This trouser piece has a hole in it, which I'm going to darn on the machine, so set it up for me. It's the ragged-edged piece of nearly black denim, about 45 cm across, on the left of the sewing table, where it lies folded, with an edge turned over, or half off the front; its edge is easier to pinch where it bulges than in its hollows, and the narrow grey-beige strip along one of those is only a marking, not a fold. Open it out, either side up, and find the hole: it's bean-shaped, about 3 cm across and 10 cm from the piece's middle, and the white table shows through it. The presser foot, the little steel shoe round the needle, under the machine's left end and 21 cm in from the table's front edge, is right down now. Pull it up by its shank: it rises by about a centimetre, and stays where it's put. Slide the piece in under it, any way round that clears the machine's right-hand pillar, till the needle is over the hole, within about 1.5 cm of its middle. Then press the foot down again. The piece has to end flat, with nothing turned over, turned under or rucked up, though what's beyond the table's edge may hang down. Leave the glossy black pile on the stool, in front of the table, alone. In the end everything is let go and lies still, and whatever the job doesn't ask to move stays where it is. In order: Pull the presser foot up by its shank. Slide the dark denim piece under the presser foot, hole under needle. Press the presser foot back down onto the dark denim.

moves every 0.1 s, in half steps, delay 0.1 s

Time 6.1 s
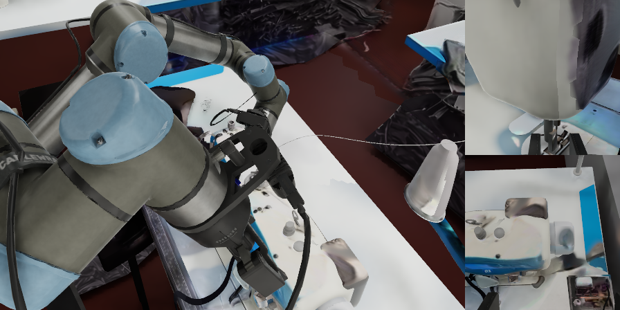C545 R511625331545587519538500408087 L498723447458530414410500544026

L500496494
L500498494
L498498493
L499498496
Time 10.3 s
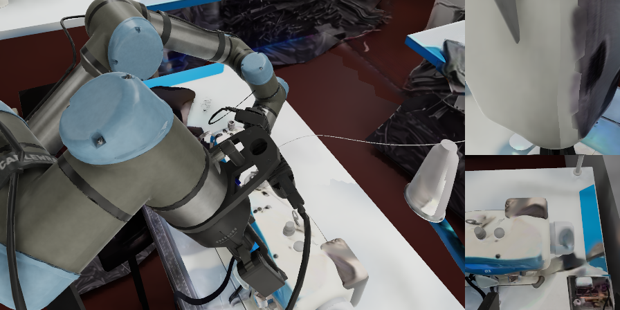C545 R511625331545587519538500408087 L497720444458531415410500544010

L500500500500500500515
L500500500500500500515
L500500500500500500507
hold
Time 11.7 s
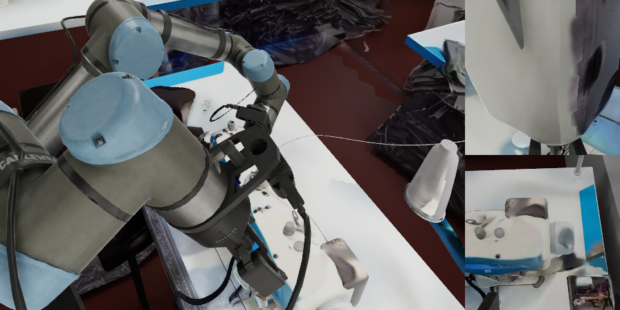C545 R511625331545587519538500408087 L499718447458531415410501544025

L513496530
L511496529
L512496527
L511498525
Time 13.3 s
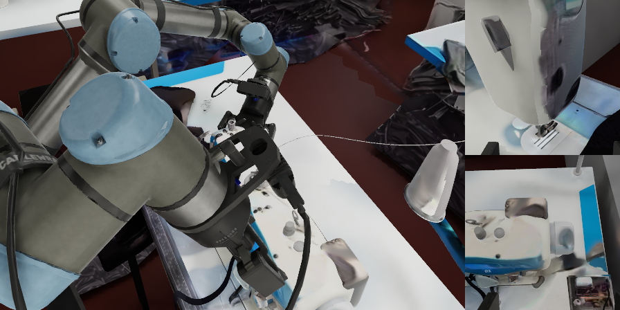C545 R511625331545587519538500408087 L501710460462537415409501541087

L455506558513492494500
L428506585521488488500
L406510601527484488500
L388516605532480488500
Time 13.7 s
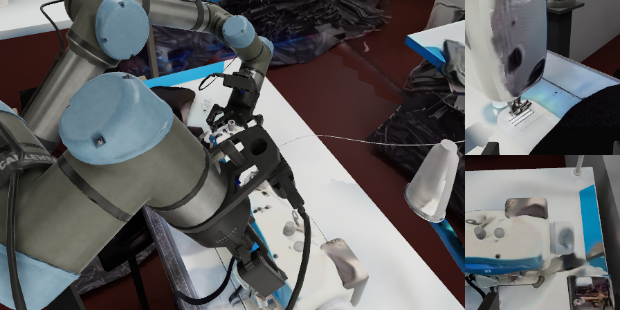C545 R511625331545587519538500408087 L492712471469546417407502536087

L374518603536478489500
L365522591537476490500
L365522579536476493500
L374522560534478495500
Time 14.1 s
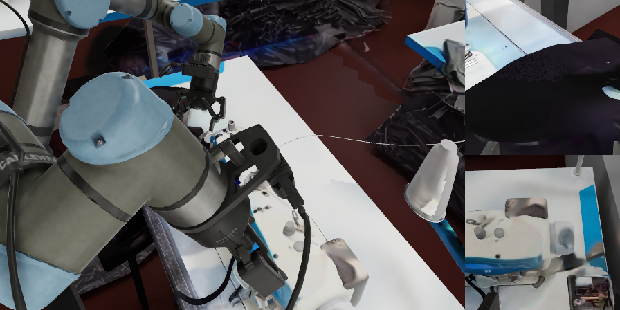C545 R511625331545587519538500408087 L469715489483565426403501523087

L390520545530480498500
L414516530524484498500
L445510517515490499500
L477504507506496500500
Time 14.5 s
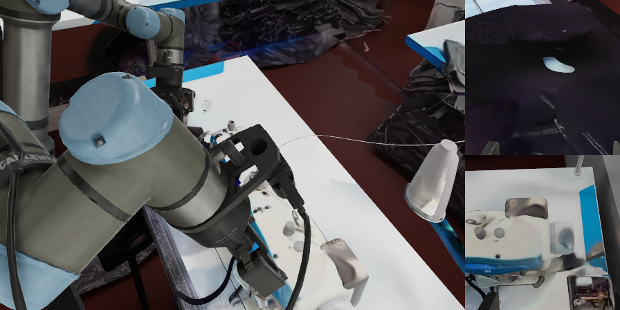C545 R511625331545587519538500408087 L450719497493578437401500512087

L495500502
hold
hold
hold
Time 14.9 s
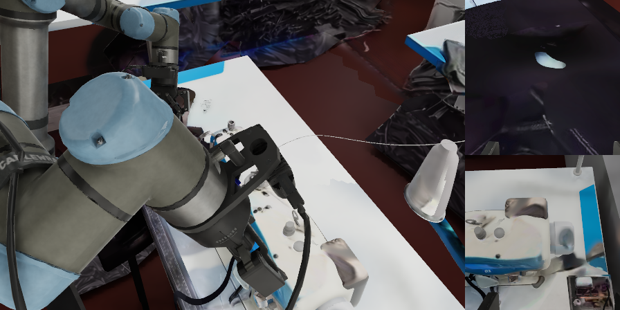C545 R511625331545587519538500408087 L449719497493579439401500511087

hold
L500502500
L500504500
L500506500
L501506498
L501506498
L501506498
L499506497
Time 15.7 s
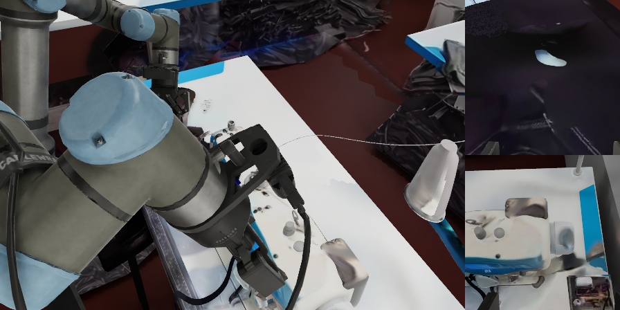C545 R511625331545587519538500408087 L449720498493579439401500511087

L499508497
L499508497
L500506500
L500506500
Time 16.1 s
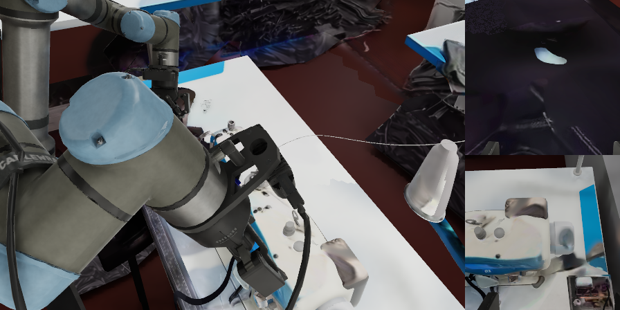C545 R511625331545587519538500408087 L449722497493579439401500511087

L500506500
L500506500
L501506498
L499506497
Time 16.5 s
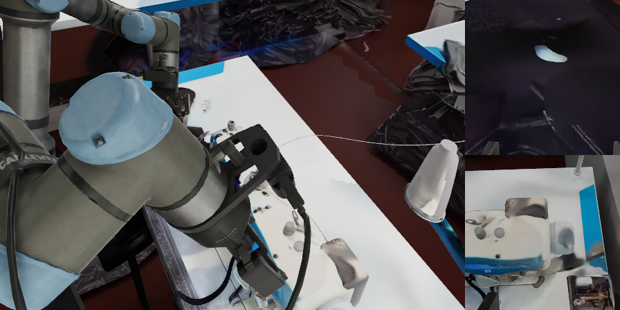C545 R511625331545587519538500408087 L449722498493579439401500511087

L499506497
L498506499
L500506500
L500506500
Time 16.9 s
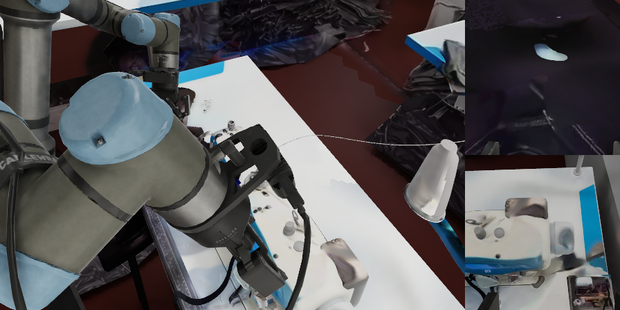C545 R511625331545587519538500408087 L449723497493579439401500511087

L500506500
L499508497
L499508497
L499506497
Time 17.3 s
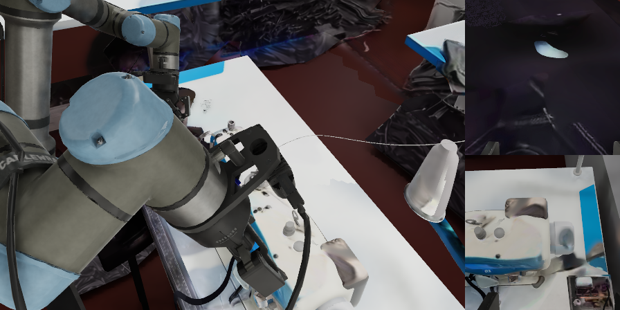C545 R511625331545587519538500408087 L449724497493579439401500511087

L500506500
L500506500
L500506500
L500504500
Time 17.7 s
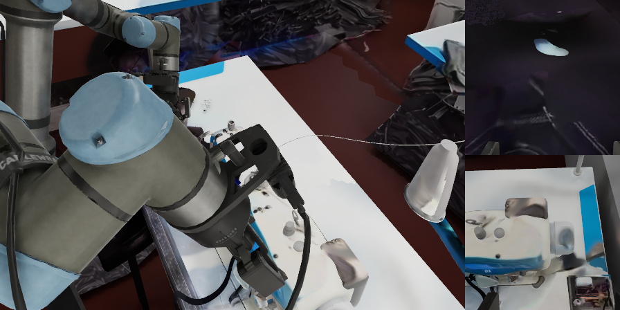C545 R511625331545587519538500408087 L449725497493579439401500511087

L499504497
L499506497
L499506497
L500506500
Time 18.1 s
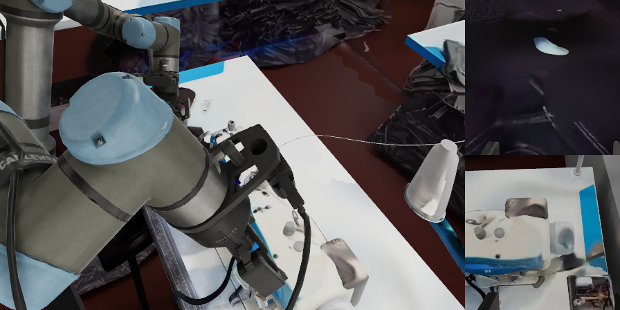C545 R511625331545587519538500408087 L449726497493579439401500511087

L500506500
L500506500
L500506500
L500506500
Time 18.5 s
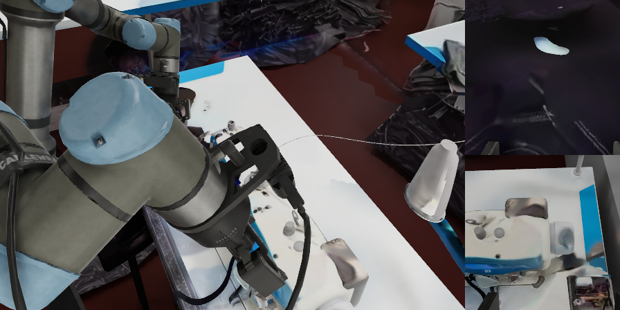C545 R511625331545587519538500408087 L449727498493579439401500511087

L499508497
L499508497
L500500500
L500500500
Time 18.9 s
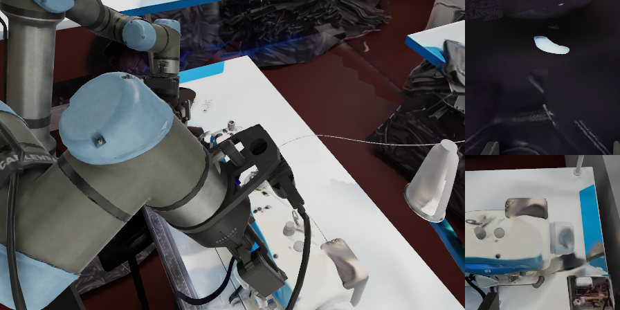C545 R511625331545587519538500408087 L449728498493579439401500511087

L500498500
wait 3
L500502500
L512502496
L524502491
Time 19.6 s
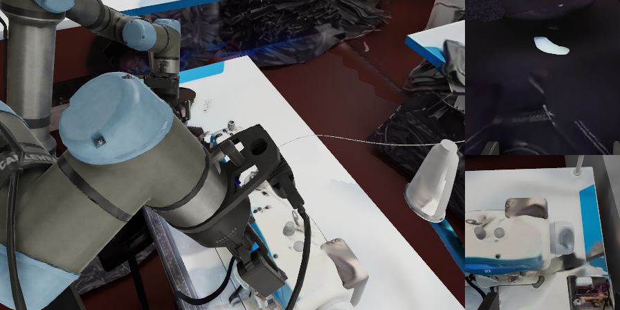C545 R511625331545587519538500408087 L449728498493579439401500511087

L534502488
L532502488
L532502488
L532502488
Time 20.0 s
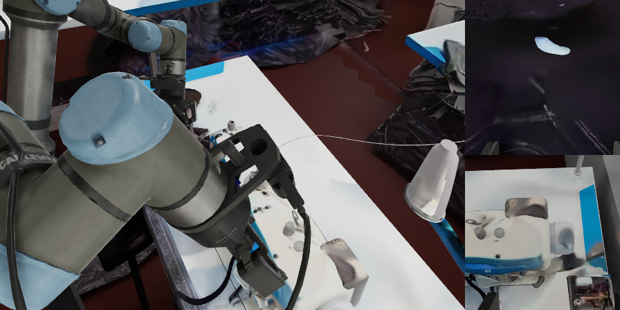C545 R511625331545587519538500408087 L454728496493579439401500511087

L534502488
L533502490
L532502488
L530502485
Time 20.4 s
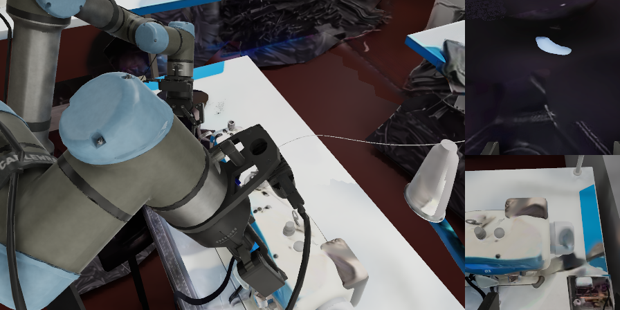C545 R511625331545587519538500408087 L460728494493579439401500511087

L531502483
L531502483
L531502483
L531502483
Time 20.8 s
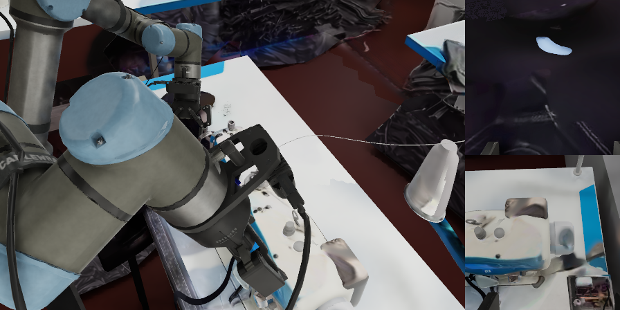C545 R511625331545587519538500408087 L465728492493579439401500511087

L530500485
L530502485
L529502483
L528502480
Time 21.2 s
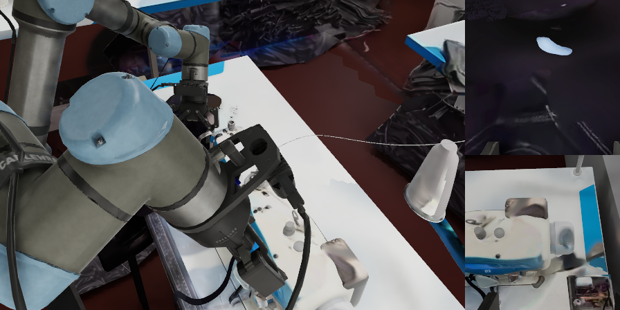C545 R511625331545587519538500408087 L470728489493579439401500511087

L527502477
L527502477
L529502478
L528502480
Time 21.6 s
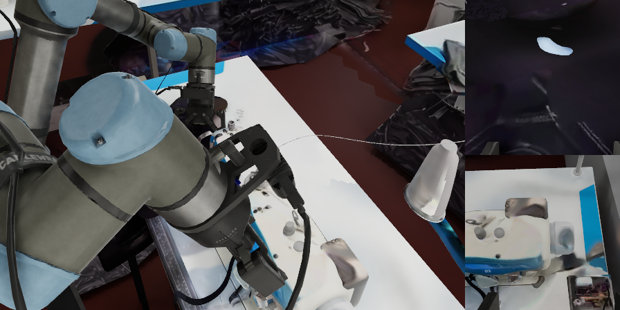C545 R511625331545587519538500408087 L475728485493579439401500511087

L528502480
L526502479
L527502477
L525502477
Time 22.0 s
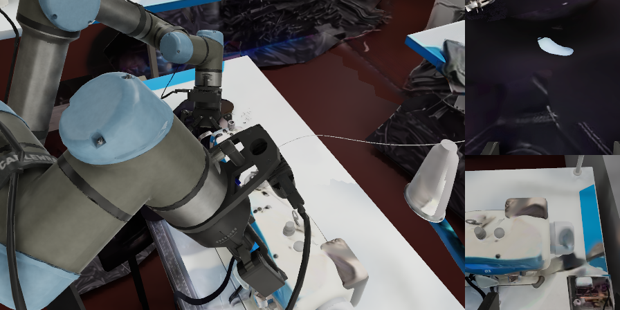C545 R511625331545587519538500408087 L480728482493579439401500511087

L525502475
L525502477
L527502477
L527502477
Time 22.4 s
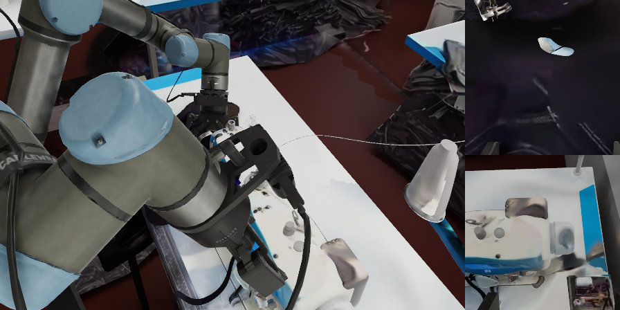C545 R511625331545587519538500408087 L485728478493579439401500511087

L525502475
L525502477
L516502484
L515502486
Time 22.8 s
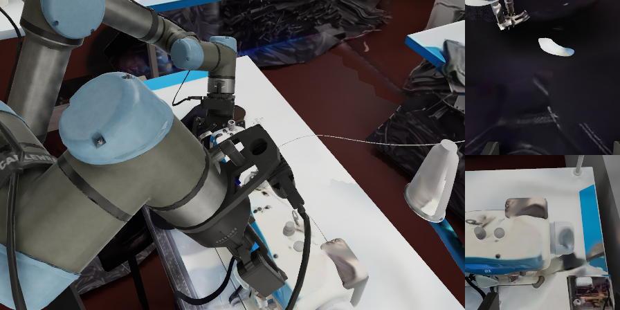C545 R511625331545587519538500408087 L489728474493579439401500511087

L513502486
L518502483
L516502484
L516502484
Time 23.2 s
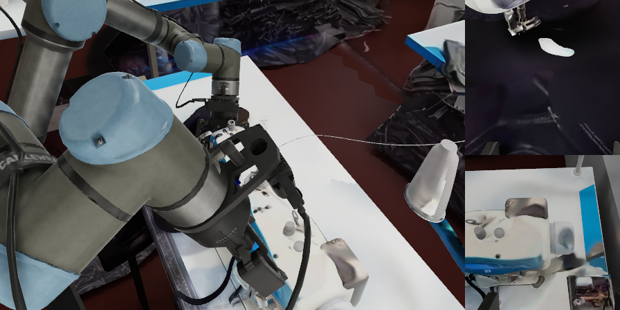C545 R511625331545587519538500408087 L492728472493579439401500511087

L513502486
L511502487
L510502489
L510502491
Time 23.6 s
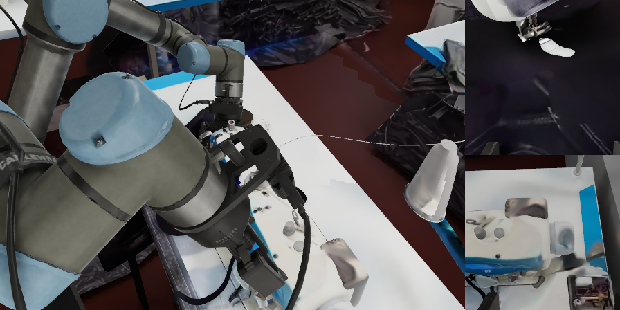C545 R511625331545587519538500408087 L494728470493579439401500511087

L510502491
L507502492
L507502492
L507502492
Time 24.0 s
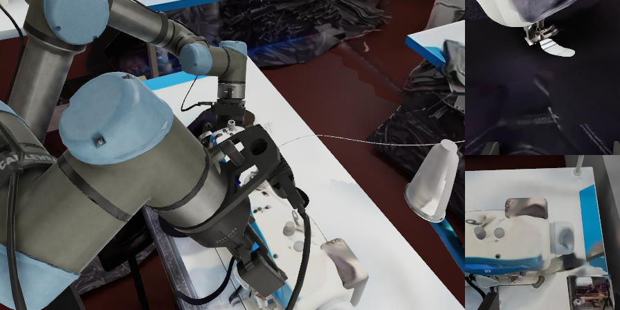C545 R511625331545587519538500408087 L496728469493579439401500511087

L507502492
L504504493
L504504493
L504502493
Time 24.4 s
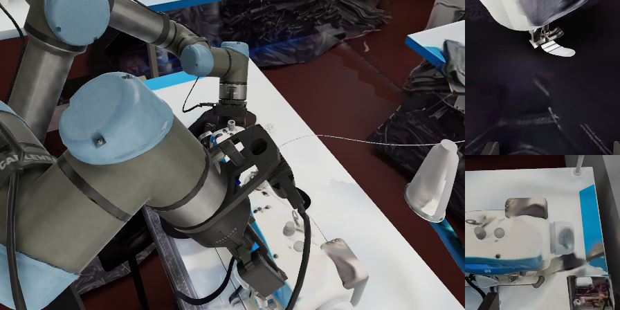C545 R511625331545587519538500408087 L497728468493579439401500511087

L504502493
L504502495
L504502495
L504502493
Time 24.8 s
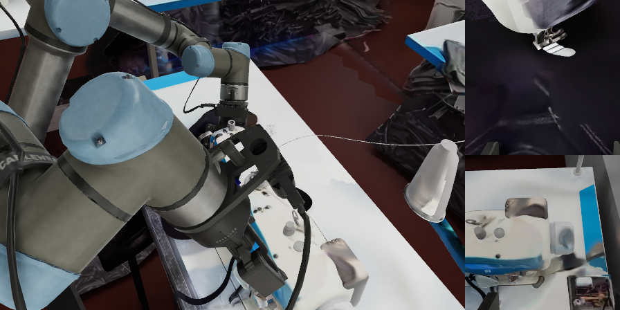C545 R511625331545587519538500408087 L497728467493579439401500511087

L504502493
L504504493
L504504495
L504502495
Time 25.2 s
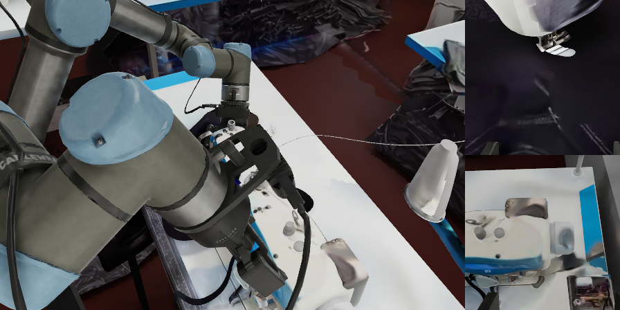C545 R511625331545587519538500408087 L498728467493579439401500511087

L501502496
L501502496
L499502497
L499502497
L500500500
hold
L500498500
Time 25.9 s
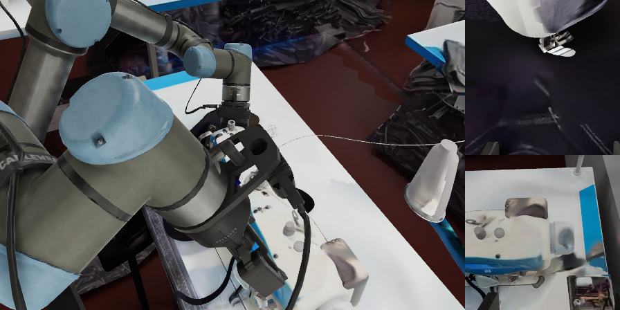C545 R511625331545587519538500408087 L499728466493579439401500511087

L500498500
L498496499
L498496499
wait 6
L504480495491506501491
L508462488484510505491
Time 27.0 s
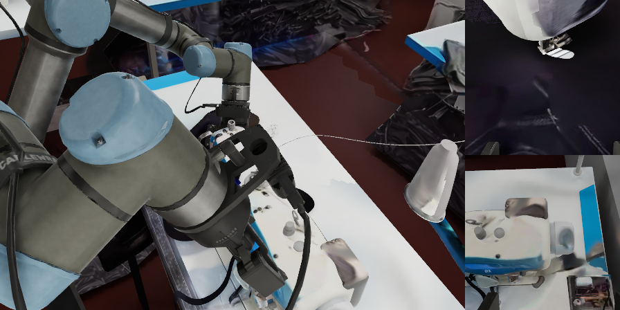C545 R511625331545587519538500408087 L498727466493578438401500511087

L517462482472516507477
L516478478467518510485
L517488476463522510472
L515488475464522511485
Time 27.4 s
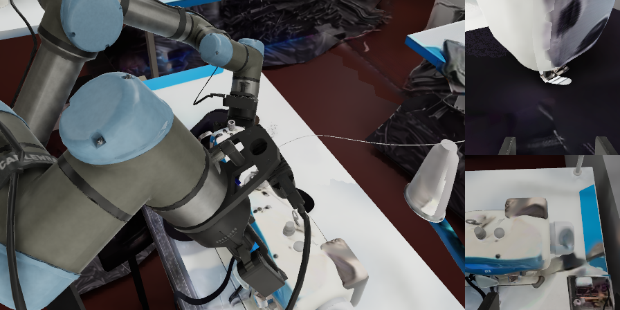C545 R511625331545587519538500408087 L501721463483566427402498521064

L512492477464522511473
L510492476465522509486
L505498474470518509478
L500500468475514506491
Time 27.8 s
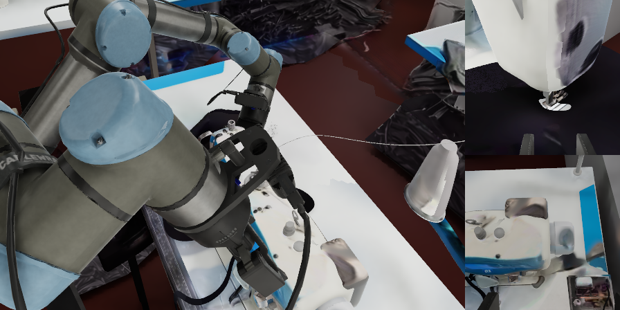C545 R511625331545587519538500408087 L503718459469547418406498535036

L496504469481510506491
L495504471484510505500
L498504482490506503500
L495506484493504502500
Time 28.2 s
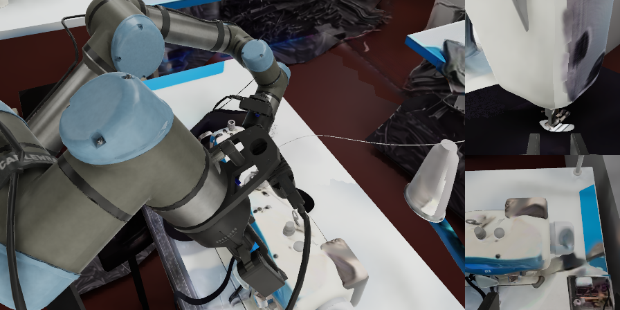C545 R511625331545587519538500408087 L502718454461536415409499541027

L494506485
L492506480
L491504482
L493500483498502499500
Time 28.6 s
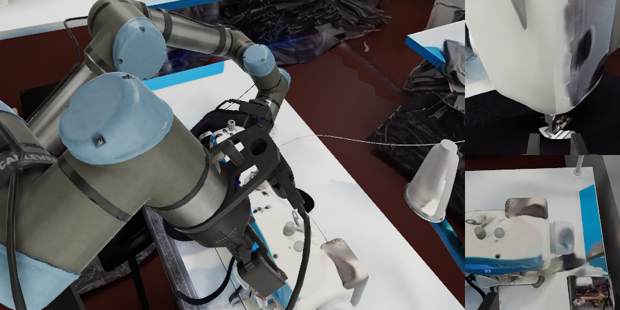C545 R511625331545587519538500408087 L501719452460534415409499542027

L494500485
L496502486
L496504488
L496502488499500502500
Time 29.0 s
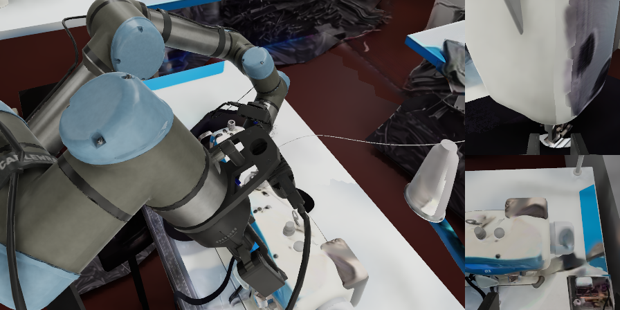C545 R511625331545587519538500408087 L500719449460533415410500543027

L497500490
L497500490
L497500490498502499500
L497500490
